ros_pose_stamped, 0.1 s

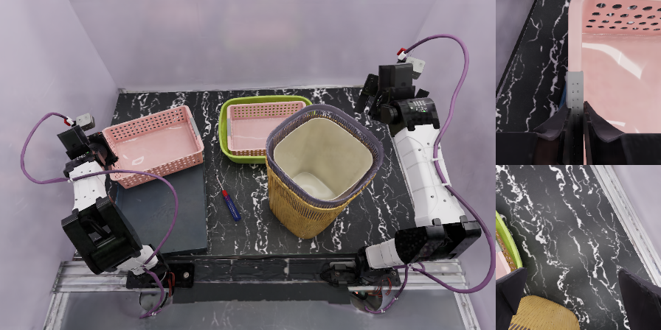R 363 -332 315, 72 -37 -59, -45 -89 0, 92. L 348 480 142, 74 19 -64, 36 -92 14, 12. Camera -181 25 951, 51 1 -86, -1 -100 -2
right_pose: {position: {x: 0.3634, y: -0.3319, z: 0.3154}, orientation: {x: 0.868, y: -0.207, z: 0.440, w: 0.107}}
right_gripper: {position: 0.0917}
left_pose: {position: {x: 0.3481, y: 0.4805, z: 0.1416}, orientation: {x: -0.885, y: -0.194, z: -0.424, w: 0.016}}
left_gripper: {position: 0.0116}

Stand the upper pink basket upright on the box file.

right_pose: {position: {x: 0.3634, y: -0.3319, z: 0.3155}, orientation: {x: 0.867, y: -0.207, z: 0.440, w: 0.107}}
left_pose: {position: {x: 0.3474, y: 0.4760, z: 0.1140}, orientation: {x: -0.892, y: -0.178, z: -0.415, w: 0.002}}
left_gripper: {position: 0.0000}
